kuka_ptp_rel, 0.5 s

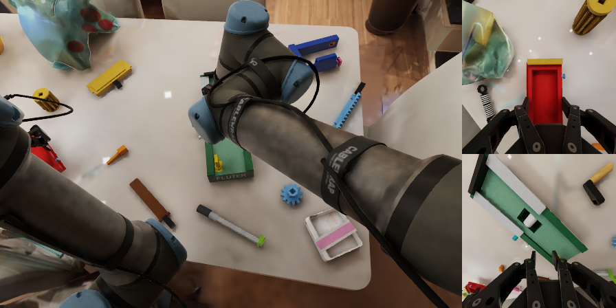R joints -41 -116 -90 -56 105 81, 491 157 126, -10 23 -97, -52 -84 -14, 39. L joints -27 -105 -120 -37 89 10, 368 704 55, 11 14 -98, 79 -62 0, 70. Camera 84 12 758, 45 15 -88, 16 -98 -8

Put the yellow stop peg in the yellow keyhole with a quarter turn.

R: PTP_REL {A1 5.82, A2 2.96, A3 -2.91, A4 -3.63, A5 -6.24, A6 -17.45}
R: GRIP(38.7)
L: GRIP(30.3)
